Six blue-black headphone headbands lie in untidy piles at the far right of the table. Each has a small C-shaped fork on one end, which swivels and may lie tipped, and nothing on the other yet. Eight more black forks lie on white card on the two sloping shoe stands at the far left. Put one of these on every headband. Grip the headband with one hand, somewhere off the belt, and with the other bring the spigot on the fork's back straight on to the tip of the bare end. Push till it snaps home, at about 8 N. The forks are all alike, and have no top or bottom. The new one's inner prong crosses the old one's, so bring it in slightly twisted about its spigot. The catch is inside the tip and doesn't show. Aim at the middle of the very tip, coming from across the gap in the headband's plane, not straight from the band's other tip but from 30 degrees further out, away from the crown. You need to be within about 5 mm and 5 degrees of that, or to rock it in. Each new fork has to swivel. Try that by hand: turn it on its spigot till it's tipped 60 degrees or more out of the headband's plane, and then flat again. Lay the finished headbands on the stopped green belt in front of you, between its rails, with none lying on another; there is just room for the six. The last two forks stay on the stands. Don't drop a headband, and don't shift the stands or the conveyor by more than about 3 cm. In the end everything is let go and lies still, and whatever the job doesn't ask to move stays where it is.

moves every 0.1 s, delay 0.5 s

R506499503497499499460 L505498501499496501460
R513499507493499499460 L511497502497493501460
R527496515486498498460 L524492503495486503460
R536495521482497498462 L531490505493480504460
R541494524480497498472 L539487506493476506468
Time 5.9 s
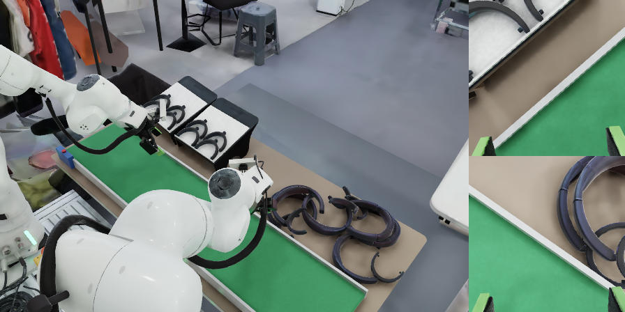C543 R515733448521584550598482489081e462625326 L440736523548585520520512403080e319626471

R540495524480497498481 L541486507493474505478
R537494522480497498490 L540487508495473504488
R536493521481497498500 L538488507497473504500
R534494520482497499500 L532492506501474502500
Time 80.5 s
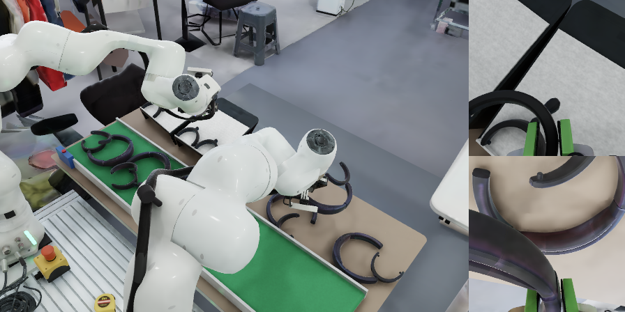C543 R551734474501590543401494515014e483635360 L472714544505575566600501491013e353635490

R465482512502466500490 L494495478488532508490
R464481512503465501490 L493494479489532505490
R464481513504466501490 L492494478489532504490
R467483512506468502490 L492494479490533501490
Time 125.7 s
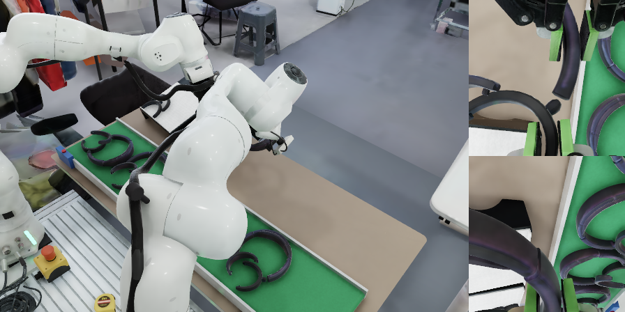C543 R502707491460587528442501418015e478635364 L490702504532591475451493413013e353635490

R500498506 L500500490
R500498504 L500500492
R500499503 L500500495
R500499501500500500490 L500500498500501500490
R500500500 L500500500
R500500498 L500500503
L500500502
L500499502
L500500502
L500500502
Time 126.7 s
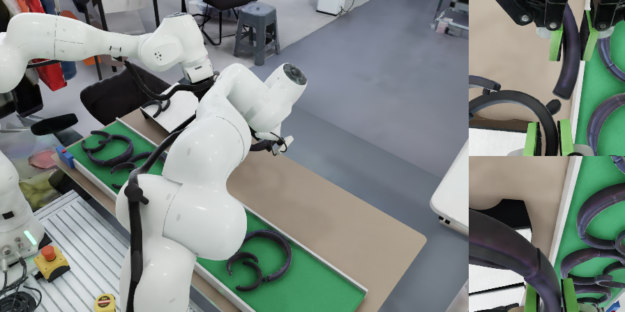C543 R502707491461587529442501419015e478635363 L490702503532591474450493414013e353635490

L500500502
L500500503
L500500503
L500500502
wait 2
R500501499500499505490 L500500502501500495490
R499502500499499509490 L500501501501500491490
R498504501499497514490 L499502500500500486490
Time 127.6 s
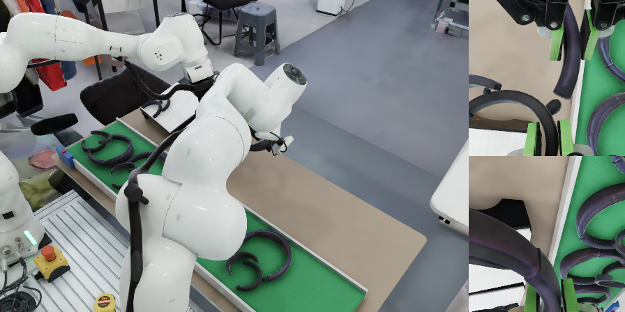C543 R502707491460587529442501418015e478635364 L490701504532591474450493414013e353635489

R497505503499497516490 L498503500500501484490
R497504503500498519490 L500502501500501481490
R497505502500497519490 L500502499501501480490
R496504502500497519490 L500502499500501480490
R495504503500497519490 L499502500500501480490
R495504503500498518490 L500501500500501481490
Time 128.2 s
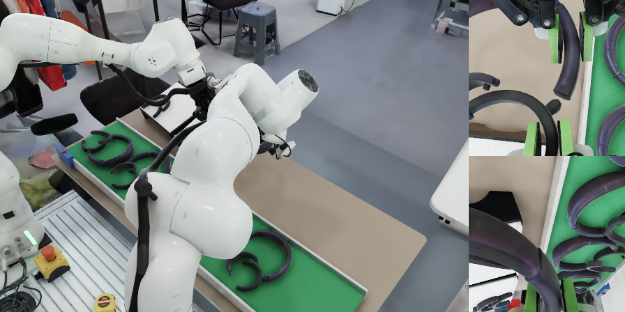C543 R501708491448581528444492418015e482638367 L491702504544586474448500415013e348632486

R496503502500498517490 L500501500500501482490
R496502502500498514490 L501500499500501486490
R497502502500498512490 L501500500500501488490
R498501502500499506490 L500499500500500494490
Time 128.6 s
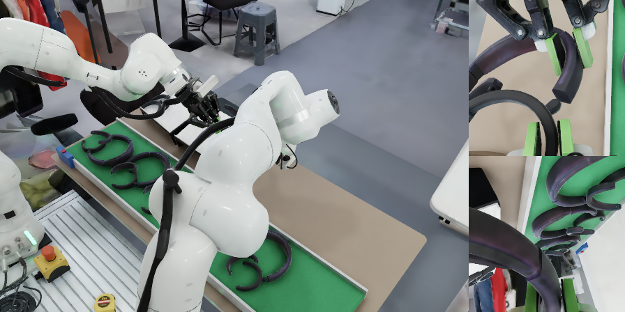C543 R500710491427563526451477416015e489644373 L491703504565570472448515416013e343629480

hold
hold
hold
R499502501
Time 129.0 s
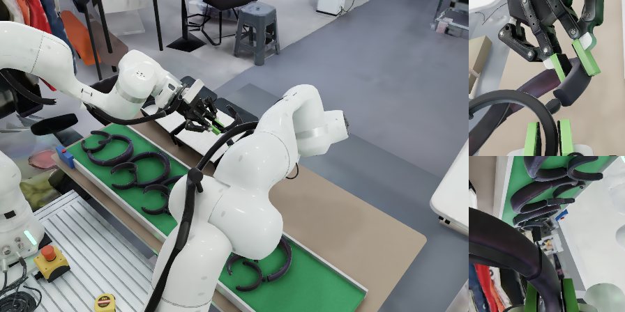C543 R499711491414544524459467415015e496651377 L491704504579554471451527417013e341629478

hold
hold
hold
hold
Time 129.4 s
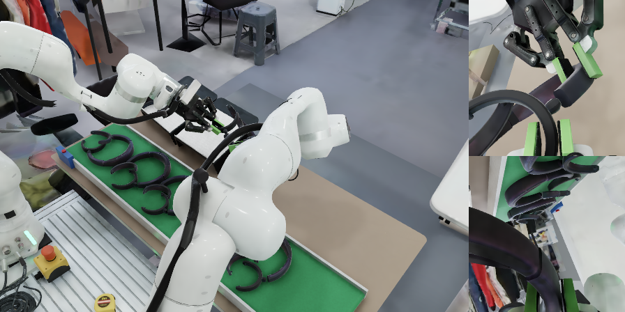C543 R499711491412541524461466415015e497653378 L491703504581551471452529417013e341629478

R501500500499500494490 L501499499500500504490
R503499500500501488490 L500499499500499508490
R504496501500503481490 L501497500500499513490
R504496499500503480490 L500497498500499515490
R504497499500503478490 L500498498500499518490
R504497500500503477490 L501499499499499518490
R504497500501504477490 L501499499499499518490
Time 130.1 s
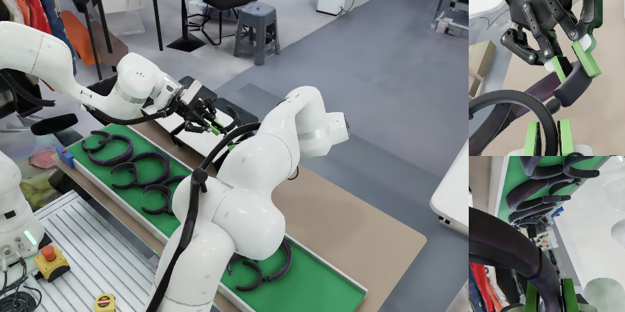C543 R499711492414546523460468414015e496651377 L490704504579554471452527417013e341629478

R503496499501504479490 L501498499499499516490
R502497498500503483490 L501499497500499514490
R502497499500503486490 L502500498500499512490
R502499500500502493490 L502500499500500506490
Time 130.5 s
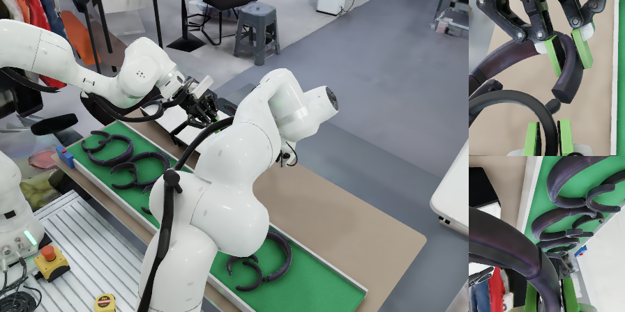C543 R500709491433570525449482416015e487643372 L490703504566571473449516415013e342629479

L502501499
L501501498
hold
hold
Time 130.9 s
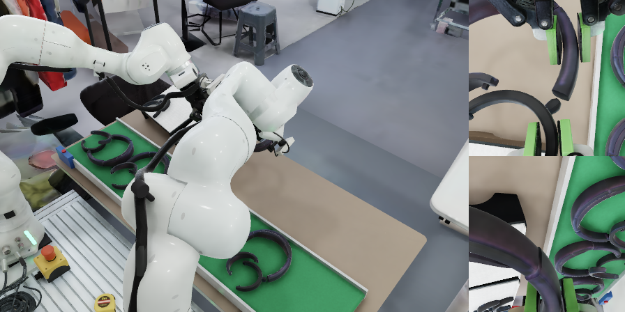C543 R501707491457586528443498418015e479636365 L490702504549583474449504414013e345631483

hold
hold
hold
L500500499500500500514
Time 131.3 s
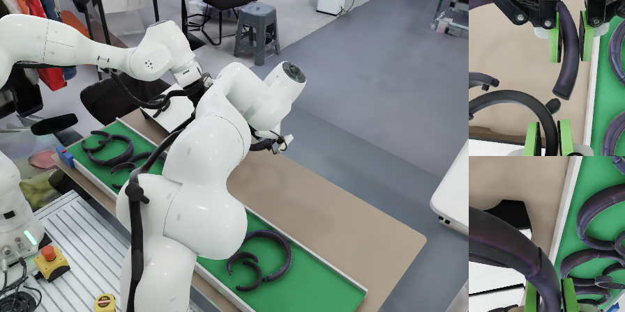C543 R502707491461588528442501418015e478635364 L490702504546585474449502414013e347631485

L500500499500500500512
L500500499500500500512
L499501501
L498496503
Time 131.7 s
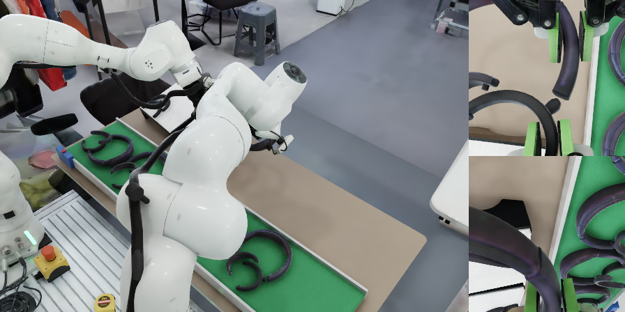C543 R502707491461587528442500418015e478635364 L490702504546585474448502414013e347631485

L498489502
L494477505500499501500
L489470509
L478477521500495503500
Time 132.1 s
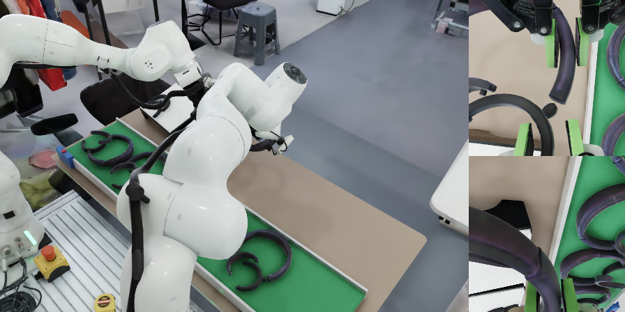C543 R502707491461587528442500418015e478636364 L491701503547585474448502414026e347631484

L470487529499490504500
R504502491500498499490 L467504536500482505500
R508504482500496498490 L467512536500476506500
R518507462500493497490 L470522536501471507500
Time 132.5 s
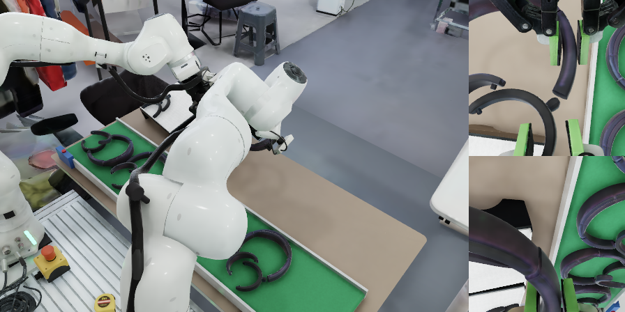C543 R502707491461587529442501418015e478635364 L489695505547585475449502414026e345630483

R523509450500490496490 L473524536501467506500
R527511441499489496490 L476524534502468504500
R527512441499489495490 L476522531503470502500
R527513442500488495490 L482516523502478500500
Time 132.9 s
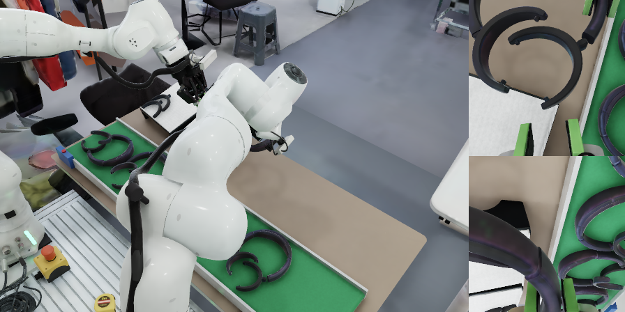C543 R503707489461588528444501417015e478635362 L477691518545588483469498405026e339628479

R527512441500488496490 L489511514502486500500
R527511441499488496490 L496504505501494500500
R527511441499488496490 L499501503
R526512442499488496490
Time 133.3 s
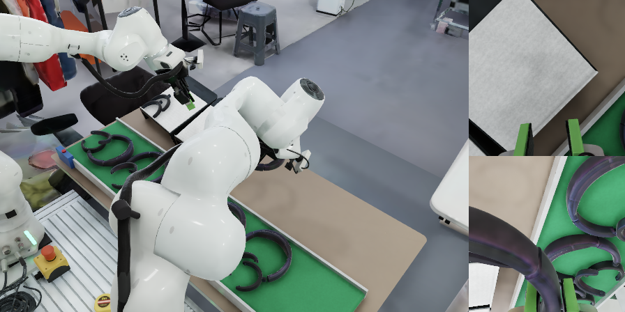C543 R512711468462590521457503410015e477630352 L466701533542591505516498401026e334627474

R527512441499488497490
R527512441499488497490
R527512442499488497490
R525515446499490497490
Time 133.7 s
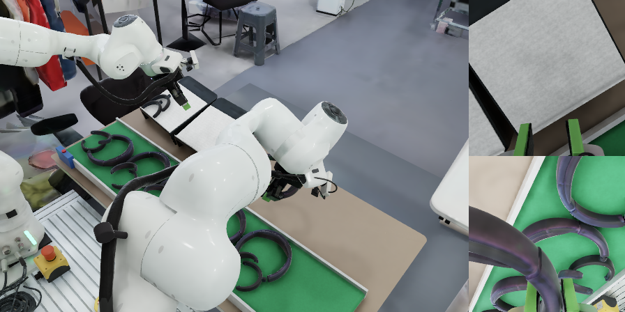C543 R524716443465592514475505403015e476627341 L461704539540591514533500406026e333627472

R524517448499491498490
R523520451499491498490
R523521453499492498490
R522521454499492498490
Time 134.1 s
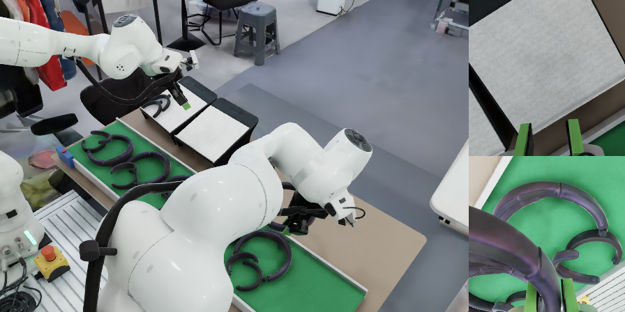C543 R536721418467594507493505400015e475626333 L461704539540591514533500406026e333627472

R523521453499492498490
R520523461499494499490
R517526469499495499490
R510531484499496499490
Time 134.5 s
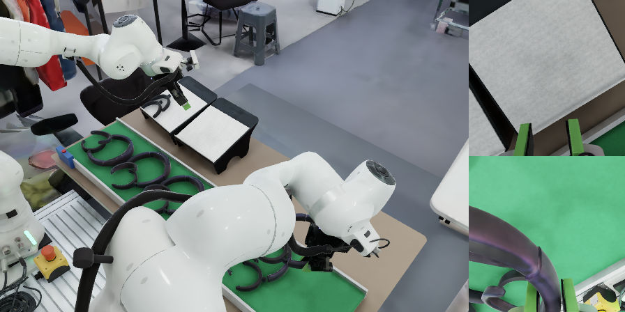C543 R545729396469595501507503400015e475625328 L461705539540591514533500406026e333627472

R505532492
R502527499
R502522500
R502513501
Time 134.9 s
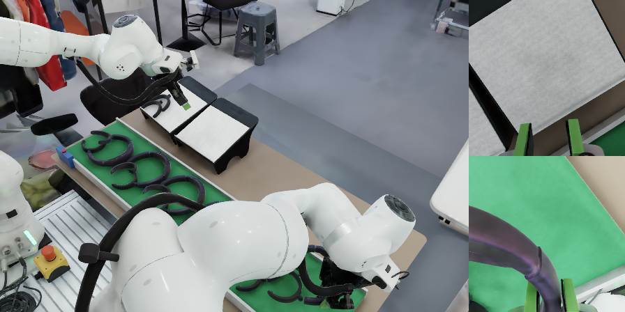C543 R554738377471596497517502401015e476626328 L461705539540591514533500406026e333627472

R501508500
R502502500
hold
hold
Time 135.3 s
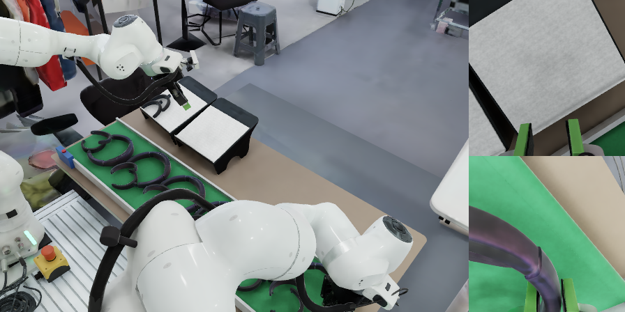C543 R555750374471596495519501402015e480626332 L462705539540591514533500406026e333627472

hold
hold
hold
hold
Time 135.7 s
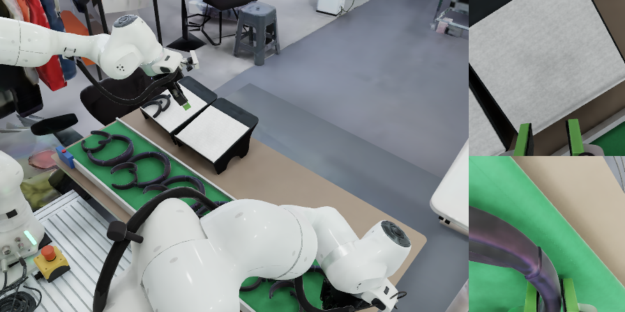C543 R555753374472596495519501402015e481627334 L462705539540591514533500406026e333627472

R500500500500500500516
R500499500500500500516
R500499500500500500516
R500499500500500500508
R500493500
R501487500
R501472503
R500463504
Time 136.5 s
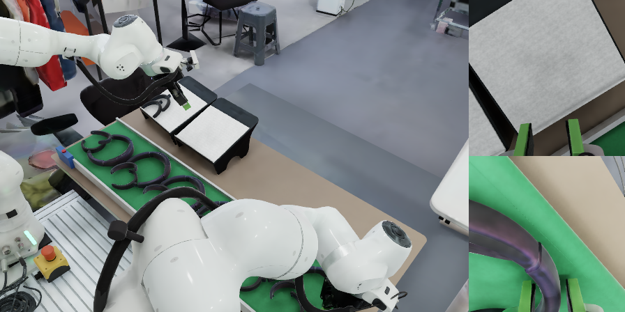C543 R556753374472596496519501402027e482627334 L462705539540591514533500406026e333627472

R495456515500500496500
R490456523500500493500
R482458532500500491500
R480459535500500491500
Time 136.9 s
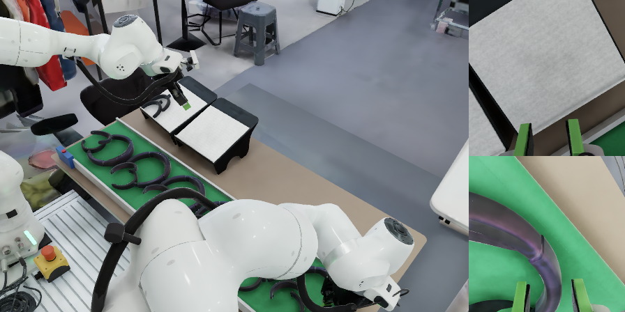C543 R556749375472596496519502402031e480627332 L462705539540591514533500406026e333627472

R480460537501500490500
R481459537501501490500
R482462534500501491500
R484464532500500492500
